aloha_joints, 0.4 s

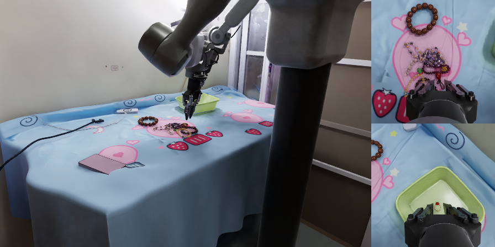R joints 33 65 -117 72 110 -22 -6, 589 -158 79, 23 21 -95, 67 -75 0, 26. L joints 29 -65 32 -92 -117 23 -85, 408 61 50, 17 4 -98, 22 -98 0, 25. Camera -330 730 391, 70 -62 -35, -66 -75 0
[0.514, -1.136, 0.554, -1.611, -2.039, 0.407, -1.485, 0.28, 0.576, 1.127, -2.042, 1.265, 1.926, -0.381, -0.102, 0.29]

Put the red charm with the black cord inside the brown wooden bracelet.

[0.455, -1.108, 0.634, -1.610, -2.082, 0.362, -1.459, 0.27, 0.610, 1.117, -2.046, 1.296, 1.929, -0.398, -0.098, 0.28]
